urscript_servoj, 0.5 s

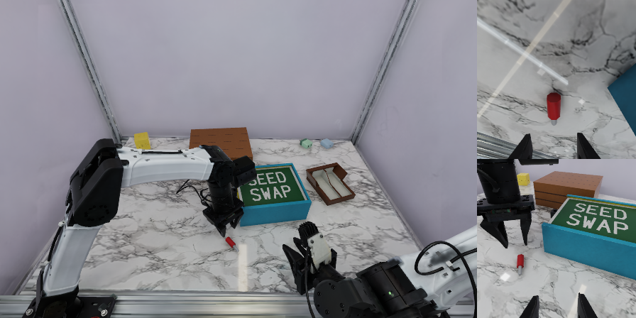R joints 101 67 22 2 66 41, 105 -135 142, 84 47 -28, 49 -87 -1, 29. L joints -57 124 102 -66 10 -99, 203 24 65, -13 -12 -98, 66 -75 0, 39. Camera -180 1 658, 76 -1 -64, 0 -100 1
servoj([1.7711, 1.1752, 0.3879, 0.0366, 1.1446, 0.7146]) # right
rq_move(177) # right
servoj([-0.9988, 2.1721, 1.7830, -1.1567, 0.1817, -1.7200]) # left
rq_move(150) # left

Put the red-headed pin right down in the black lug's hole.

rq_move(175) # right
servoj([-1.0146, 2.1968, 1.6799, -1.0152, 0.1836, -1.7194]) # left
rq_move(147) # left
